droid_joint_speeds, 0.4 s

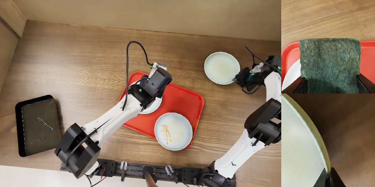R joints -26 136 110 -54 -21 19, 476 -406 50, 31 27 -91, -61 -68 -41, 3. L joints -38 99 73 -28 -15 -17, 380 8 166, 61 -15 -78, -26 -97 -1, 45. Camera 74 51 924, 31 2 -95, 9 -100 1

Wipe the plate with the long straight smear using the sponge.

[0.00, 0.01, 0.01, -0.01, 0.00, 0.00, 1.00, 0.00, 0.00, 0.00, 0.00, 0.00, 0.00, 0.63]
